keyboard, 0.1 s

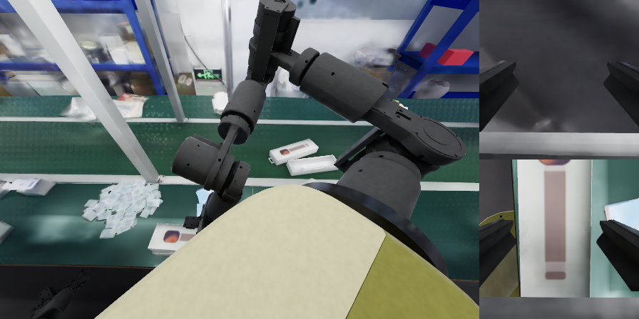R -123 523 152, -35 94 3, 8 0 100, 75. L -655 782 62, -48 69 54, 72 -3 69, 78. Base. Head -42 49. Camera 609, 0 75 66, 100 0 0

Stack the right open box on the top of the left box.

R> a1 r1 w5 z3
